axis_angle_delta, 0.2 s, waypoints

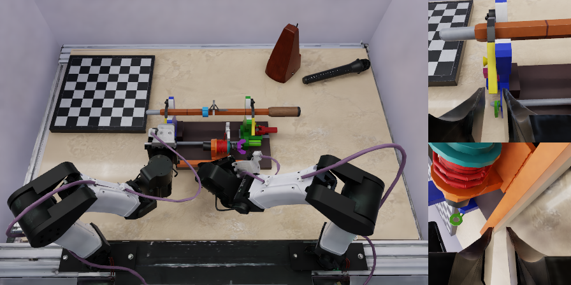R 243 22 51, 77 20 -60, -52 -35 -78, 15. L 312 131 108, 99 1 -11, 1 -100 -6, 19. Camera -165 -13 957, 48 1 -88, 0 -100 -1

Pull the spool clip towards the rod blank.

right gripper: 1.4
left position: 0.1 -0.3 1.2; rotation: -0.76 -0.64 -0.12 3.8; gripper: 2.0
